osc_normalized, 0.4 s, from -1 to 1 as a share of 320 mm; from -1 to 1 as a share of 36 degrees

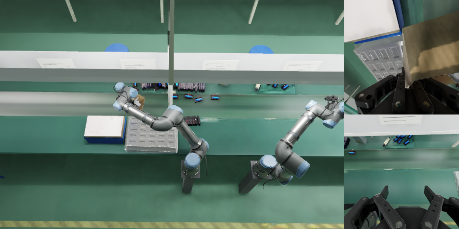R 307 -655 510, 46 1 -89, 0 -100 -1, 87. L 447 814 212, -24 -27 -93, 96 -22 -19, 7. Camera -759 472 2286, 50 0 -87, 1 -100 1

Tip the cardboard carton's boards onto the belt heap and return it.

[0.000, 0.000, 0.000, 0.000, 0.000, 0.000, -1.00, 0.029, 0.059, 0.026, 0.219, 0.044, 0.042, 0.84]
